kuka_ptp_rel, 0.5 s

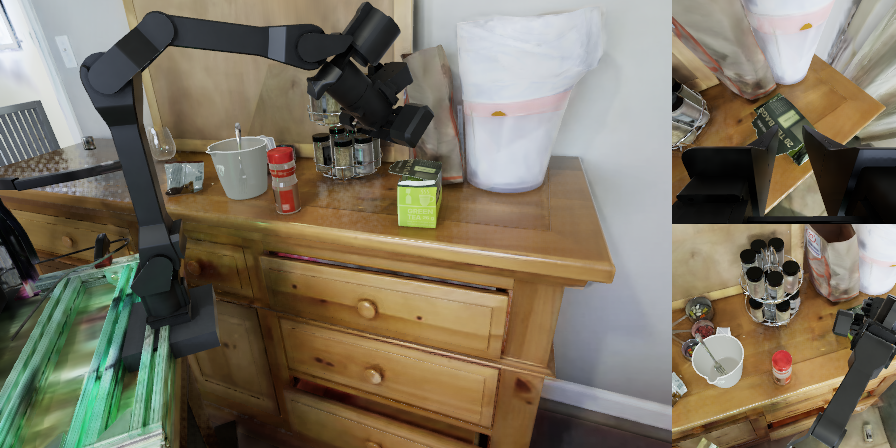R joints -3 93 81 -33 -13 -12, 452 11 153, 70 18 -69, 24 -97 -1, 28. Camera 134 -593 347, 25 85 -46, 94 -32 -9

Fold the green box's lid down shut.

END
